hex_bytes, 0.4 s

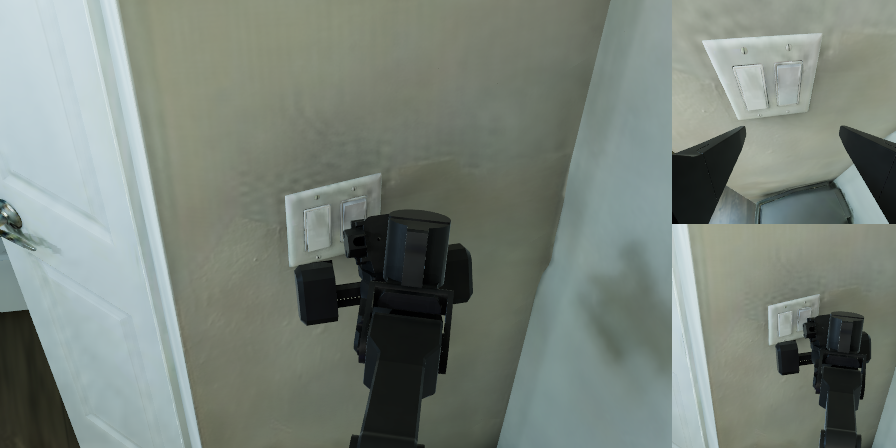R 39 696 669, -17 45 87, 98 1 19, 86. Camera 885, 0 69 73, 100 0 0

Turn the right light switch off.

82F7E97767FB8037F3012
